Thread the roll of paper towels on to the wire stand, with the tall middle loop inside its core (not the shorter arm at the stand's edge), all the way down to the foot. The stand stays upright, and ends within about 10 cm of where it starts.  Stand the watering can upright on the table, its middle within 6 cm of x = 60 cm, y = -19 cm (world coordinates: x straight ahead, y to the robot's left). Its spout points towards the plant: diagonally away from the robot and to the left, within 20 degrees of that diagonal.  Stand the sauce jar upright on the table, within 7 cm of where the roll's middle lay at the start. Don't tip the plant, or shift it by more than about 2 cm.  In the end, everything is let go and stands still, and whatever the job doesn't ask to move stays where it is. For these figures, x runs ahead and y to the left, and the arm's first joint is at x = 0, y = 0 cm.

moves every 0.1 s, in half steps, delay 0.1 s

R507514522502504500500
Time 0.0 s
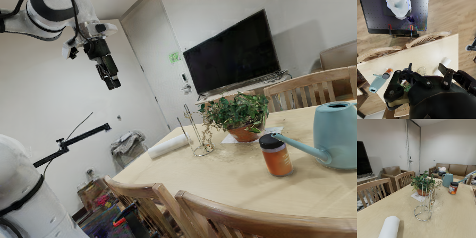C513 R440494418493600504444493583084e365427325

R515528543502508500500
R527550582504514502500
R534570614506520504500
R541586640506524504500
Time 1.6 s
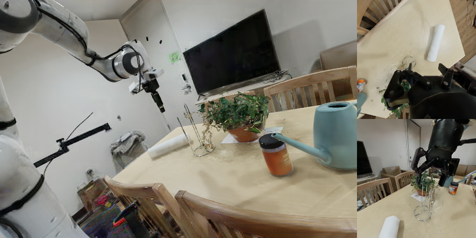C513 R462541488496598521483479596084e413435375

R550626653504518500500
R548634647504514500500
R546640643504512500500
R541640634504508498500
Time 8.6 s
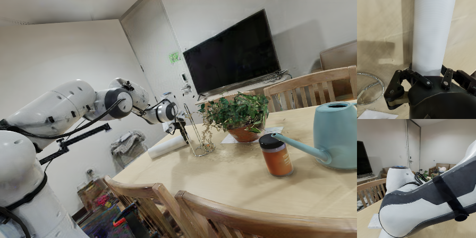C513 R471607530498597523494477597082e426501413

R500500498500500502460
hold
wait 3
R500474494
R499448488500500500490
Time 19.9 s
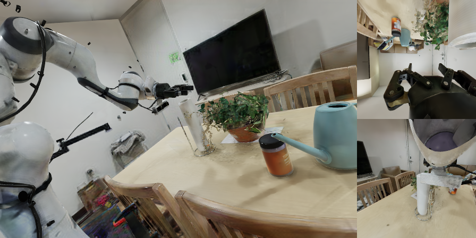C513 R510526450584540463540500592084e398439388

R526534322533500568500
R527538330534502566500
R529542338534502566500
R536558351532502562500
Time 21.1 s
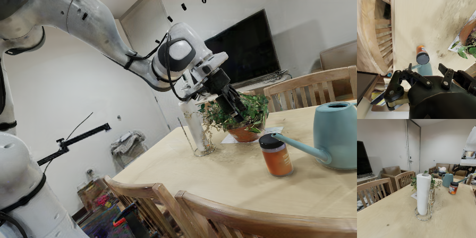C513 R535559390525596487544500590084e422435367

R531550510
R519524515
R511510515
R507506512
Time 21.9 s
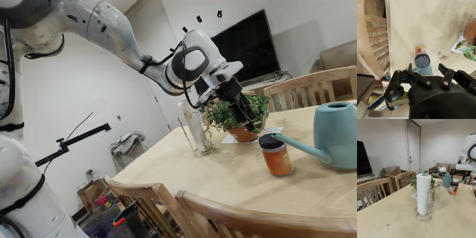C513 R539565392523597488544500590084e428440371

R500504500
hold
hold
hold
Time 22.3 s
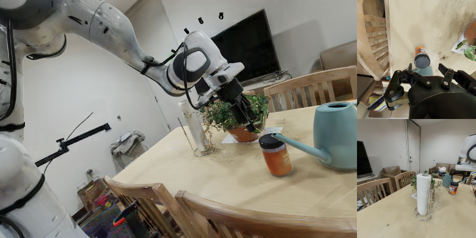C513 R539566392523597488545501590084e430441372

hold
R500518500
R500540502
R502560502
R506574504
R512578501
R520576499
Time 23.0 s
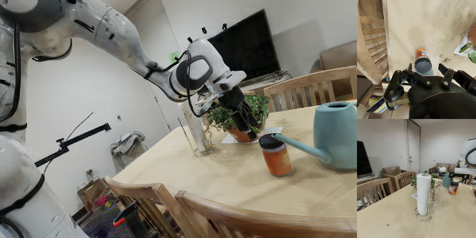C513 R538575392522597488545501589084e433444374

R530566494
R537558490
R541548487
R543540487
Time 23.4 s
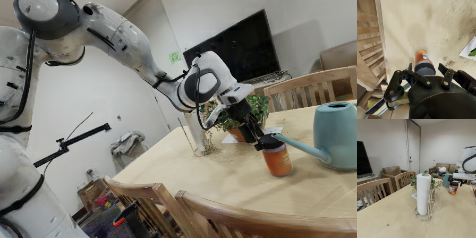C513 R541584390521597487545502589084e438450376

R539532489
R534526492
R528520494
R522516497
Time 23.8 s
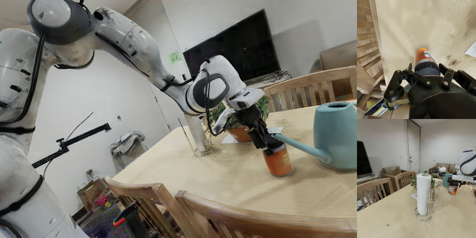C513 R545589388521597487545502589084e442454376

R518512499
R514510499
R512506501
R508504501
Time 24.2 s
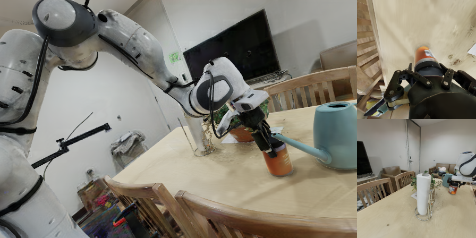C513 R547590387521597487545502589084e444456376

R508502503
R506500504
R506500504
R506500502
R504500502
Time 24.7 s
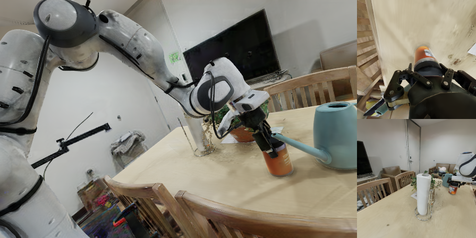C513 R547590387522597488545501589084e444456376

hold
hold
hold
hold
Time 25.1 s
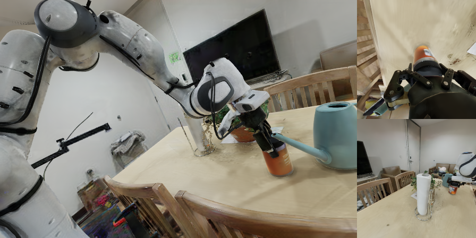C513 R548591387523597488545501590084e444456376

R500500500500498500460
R500500500500498500460
R500500498500500500460
R498500498500500502460
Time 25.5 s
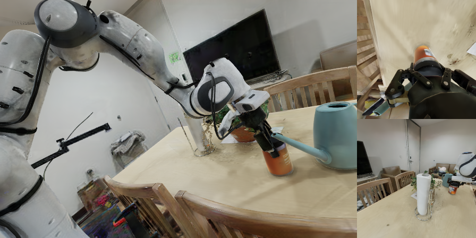C513 R548591388523597488544500590076e444456376

R498500498500500502460
R498500498500500502460
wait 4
R492472501
R486446501500496500490
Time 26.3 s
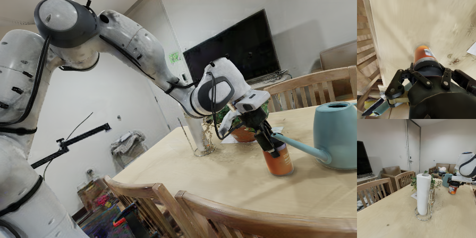C513 R548591387523597488544500590076e444455375

R448418507500482500490
R409394512500468500490
R355400516500450500490
R317414520500438500490
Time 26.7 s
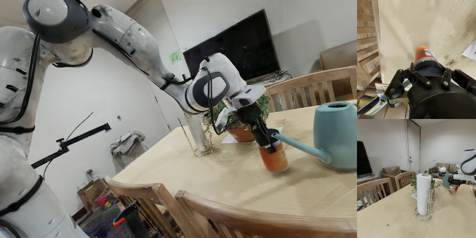C513 R542583389523597491532501595076e438449373

R291432524502430498490
R281446524502428498490
R284452538502426498490
R291452552504424498490
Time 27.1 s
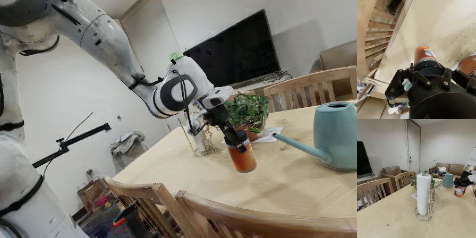C513 R516578393524597498498503600076e425436366

R305454575504424498490
R316456590506424496490
R335462609506426496490
R350466622506426496490
